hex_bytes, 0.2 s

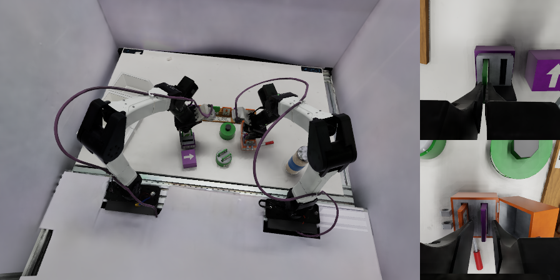R 186 830 466, -52 85 -2, -4 0 100, 23. L -76 807 475, 35 93 4, 14 -1 -99, 5. Camera 891, 2 88 47, 100 -2 0

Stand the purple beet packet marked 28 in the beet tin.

800800800800800800BE38737FF6C7800800800FFF
